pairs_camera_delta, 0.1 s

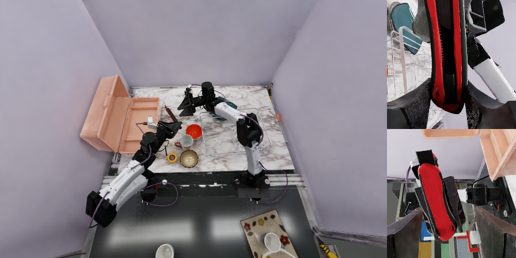R -74 -102 855, -97 24 -6, 5 45 89, 64. L -83 -26 812, 47 -76 44, 23 -37 -90, 39. Camera 950, 0 -49 -87

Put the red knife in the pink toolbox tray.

R: position x=+9 y=+5 z=-18 rotation rx=+1.7 ry=-1.7 rz=-1.1 grip=+1 | L: position x=-24 y=-5 z=+23 rotation rx=-2.4 ry=-10.0 rz=+8.4 grip=-39
